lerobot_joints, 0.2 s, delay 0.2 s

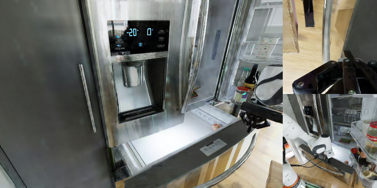R joints -27 -13 -16 -162 -3 150 52, 283 -243 258, 3 -1 -100, 100 -3 3, 1. Camera 268 547 747, 65 -63 -43, -70 -71 -2
{"j1.pos": -26.5, "j2.pos": -13.2, "j3.pos": -15.6, "j4.pos": -161.8, "j5.pos": -3.4, "j6.pos": 150.3, "j7.pos": 52.3, "grip.pos": 1}

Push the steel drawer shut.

{"j1.pos": -26.1, "j2.pos": -8.7, "j3.pos": -17.8, "j4.pos": -169.2, "j5.pos": -0.2, "j6.pos": 163.4, "j7.pos": 46.7, "grip.pos": 0}
